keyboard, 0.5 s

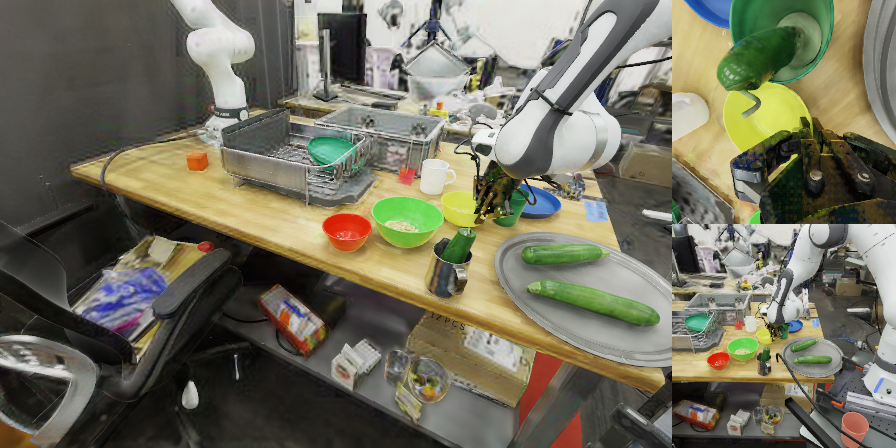R 349 404 657, -5 97 25, 20 26 -95, 6. Camera 444, 1 55 84, 100 -2 0

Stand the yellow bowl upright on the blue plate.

> a25 r75 w2 x6
